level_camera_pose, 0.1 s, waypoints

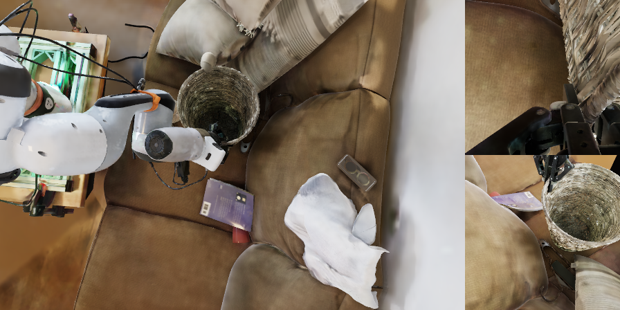R -15 975 187, 46 87 18, -16 -12 98, 11. Camera 1406, 0 99 15, 100 0 0
R496744297546587518484488598011

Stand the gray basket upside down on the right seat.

R495740296544588518483488598000
